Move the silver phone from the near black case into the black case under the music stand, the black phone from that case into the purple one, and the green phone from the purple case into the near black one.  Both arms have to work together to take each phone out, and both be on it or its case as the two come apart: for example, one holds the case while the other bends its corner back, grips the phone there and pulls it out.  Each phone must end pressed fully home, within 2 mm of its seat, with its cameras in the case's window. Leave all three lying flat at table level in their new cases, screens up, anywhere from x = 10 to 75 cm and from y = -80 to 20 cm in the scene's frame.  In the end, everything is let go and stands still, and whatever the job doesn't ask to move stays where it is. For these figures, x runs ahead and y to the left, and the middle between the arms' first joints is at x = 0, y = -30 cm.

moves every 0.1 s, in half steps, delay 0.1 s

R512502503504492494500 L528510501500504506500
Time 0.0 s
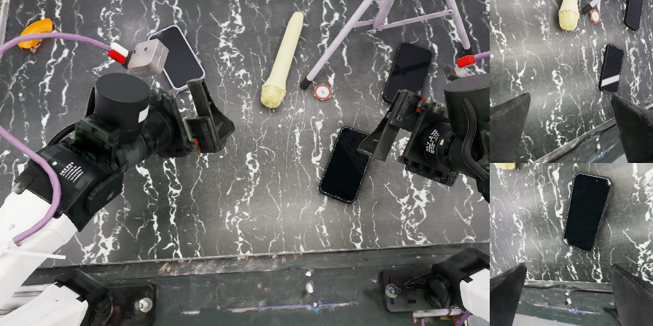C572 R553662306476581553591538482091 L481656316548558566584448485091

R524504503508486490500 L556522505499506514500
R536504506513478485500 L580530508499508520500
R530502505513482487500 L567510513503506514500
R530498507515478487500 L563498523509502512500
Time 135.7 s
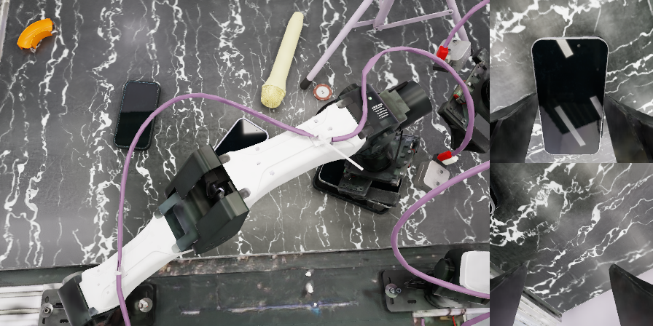C572 R590673323473594520559500581089 L554695303542588477459496409072

L490518500500496506490
L494510500
hold
L504494502
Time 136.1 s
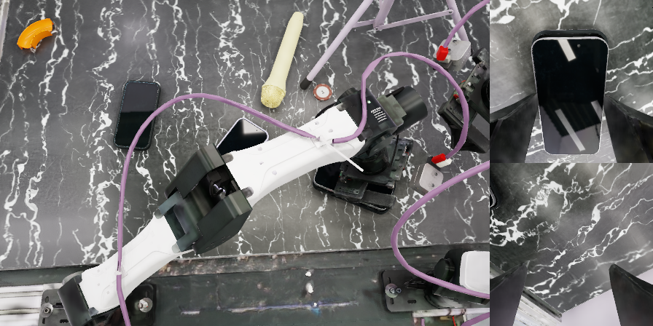C572 R590673323473594520559500581089 L552698302539589477461494408072

L504492500
L504494500
L504494500
L502494502
L502494502
L502494502
L502494502
L502494502
L502494502
L502494500
hold
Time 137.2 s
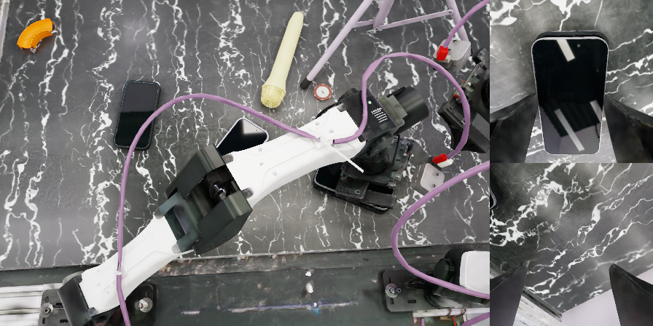C572 R590673323473594520559500581089 L553697302540589478460495408072

hold
hold
hold
hold
hold
hold
L498500498
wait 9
L502496498
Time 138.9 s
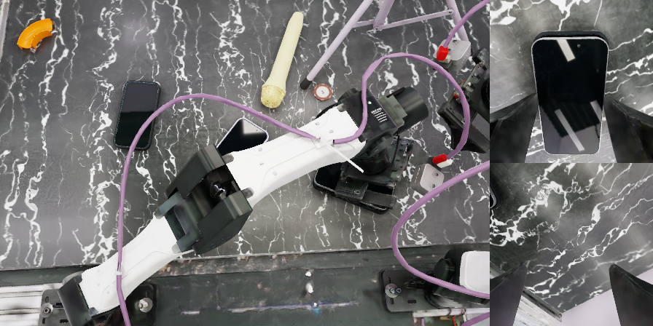C572 R590673323473594520559500581089 L552698302539589477460494408072

L502494500
L502494500
L502494500
L502494500
L502494500
L502494500
L502494500
L502494500
L502494500
L502494500
L502494500
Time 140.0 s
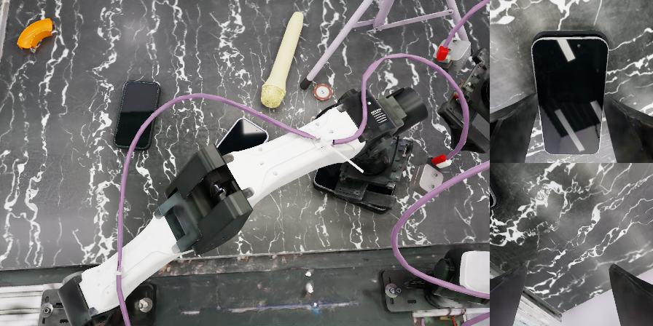C572 R590673323473594520559500581089 L552698302540589477460494408072

L502494500
L500496498
L500496498
L500496498
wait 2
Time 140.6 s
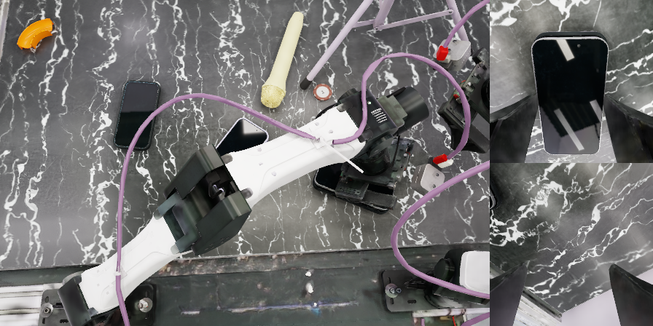C572 R590673323473594520559500581089 L553697302540589478460495408072

L500504500
hold
L500508500
L500512500
L500512500
L500512500
L498512500500500502514
L500510500500500502508
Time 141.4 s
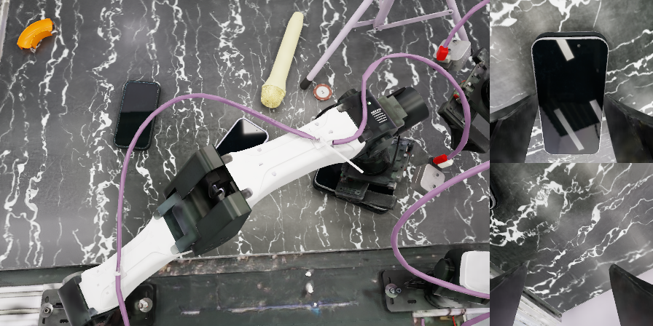C572 R590673323473594520559500581089 L553697302540589478460495408072

L500510500500500502508
L498510500
L498510500
L498510500
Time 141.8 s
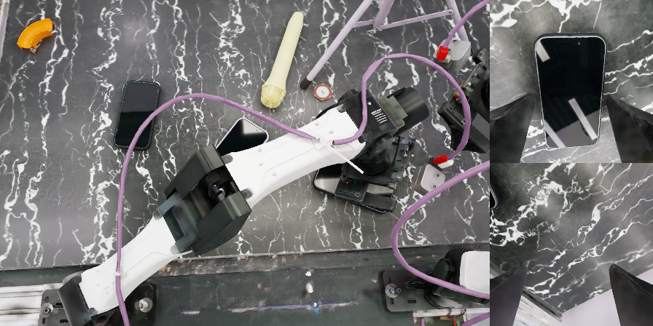C572 R590673323473594520559500581089 L553697302540589478460495408080

L498510500
L494488502500498496500
L492468504502498492500
L492468502502498492500
L498462506502498490500
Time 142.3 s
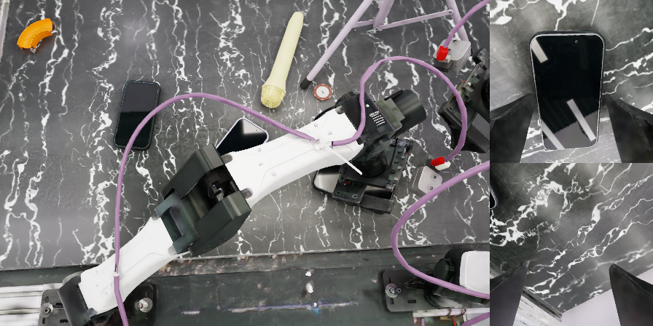C572 R590673323473594520559500581089 L552696301541588478460496408080

L502472506502498492460
L500488506500498496460
L498496502498498498471
L496496502
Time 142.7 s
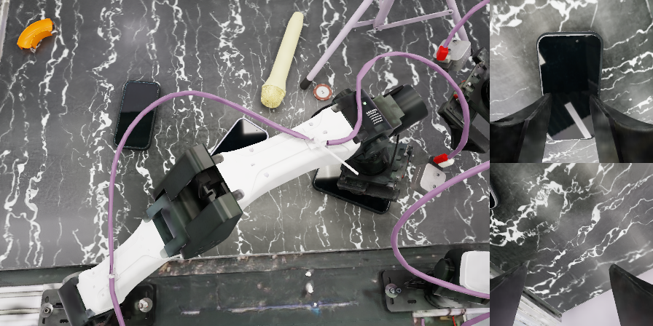C572 R590673323473594520559500581089 L552694302543588479460498408040

L498496502
L500492502
L500490504
L500508504
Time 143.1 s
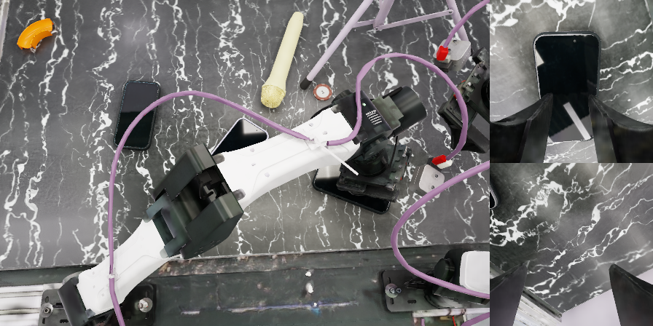C572 R590673323473594520559500581089 L552694301543587479460497408039

L500526504
L500538504
L502544504
L504544504
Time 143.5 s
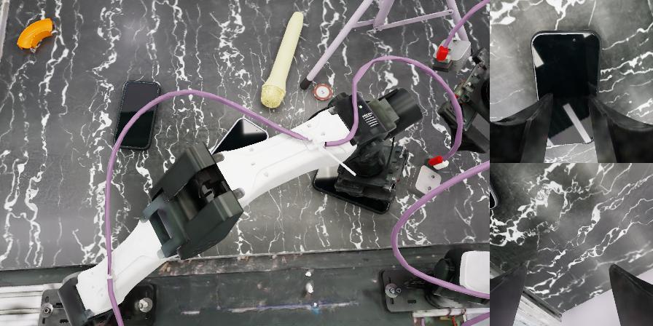C572 R590673323473594520559500581089 L552697301544587479460497408039

L502550506502500502500
L498546504
L496554504
L494560504500500508500
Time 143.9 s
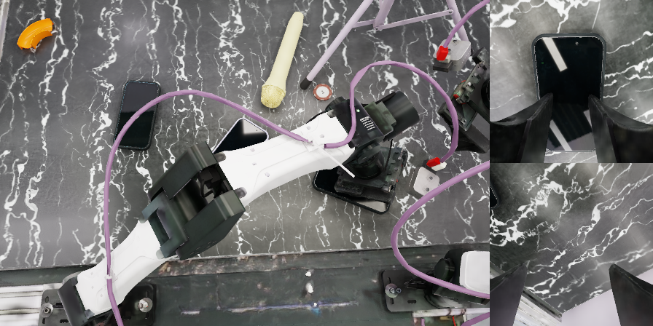C572 R590673323473594520559500581089 L552698301546586479460499408039

L492564504502500508500
L492564504502500508500
L490570504502500510500
L488576503501500512500
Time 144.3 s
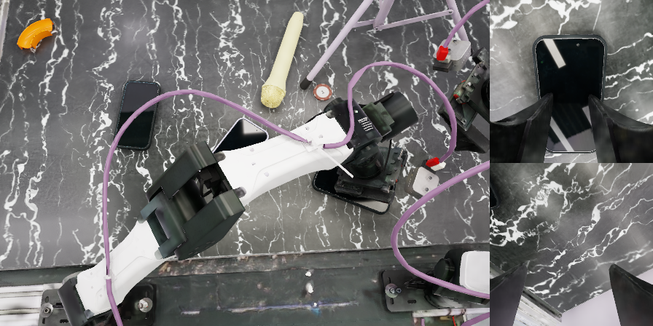C572 R590673323473594520559500581089 L553698302547586479460500408039

L488580503501500512500
L488586503501500512500
L486590503501500514500
L486590503501500514500
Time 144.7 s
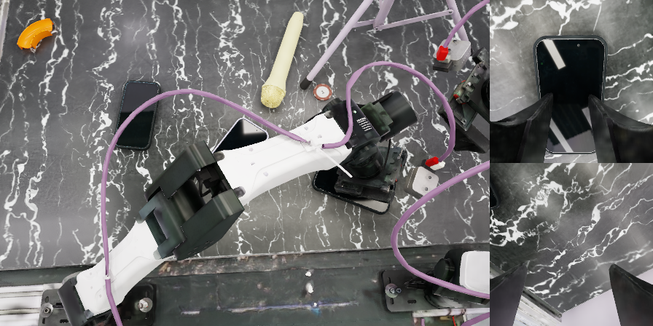C572 R590673323473594520559500581089 L553698302548585479461500408039

L486590503501500514500
L486590503501500516500
L484590503501500516500
L484590503503500516500
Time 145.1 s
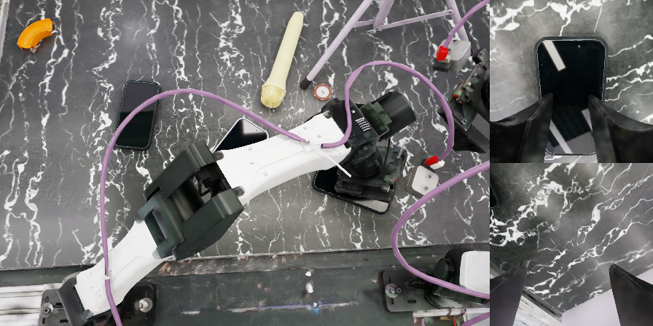C572 R590673323473594520559500581089 L553698302549585479461500408039

L484590503503500516500
L484590503503500516500
L484590503501500518500
L484590503501500518500
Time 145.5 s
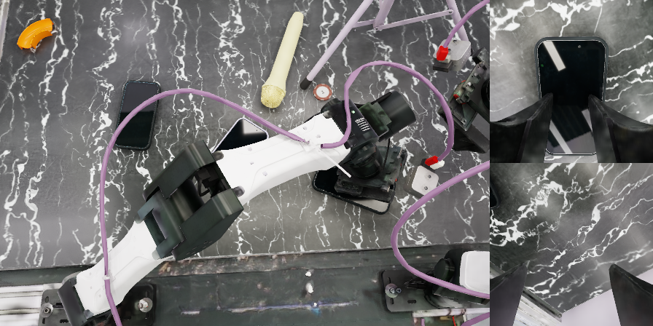C572 R590673323473594520559500581089 L553698302549584479461500408039

L488556503501500512500
L492524502502500508500
L492492502500500506500
L492462504500500502500
L475436511
L463414518
L449400524502500500540
L443396525502502500540
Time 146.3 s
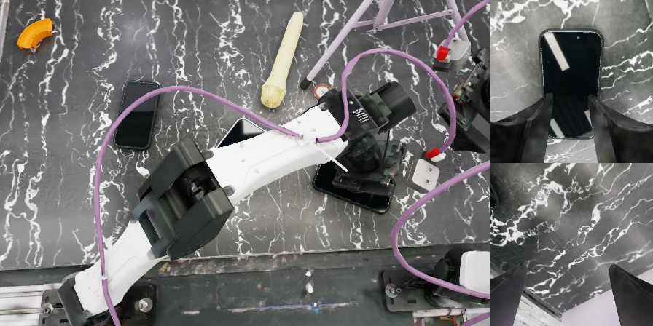C572 R590673323473594520559500581089 L549686305550584480463500407063

L455432516502506500540
L472468503500508504513
L484500493498508506508
L492514490498508508500
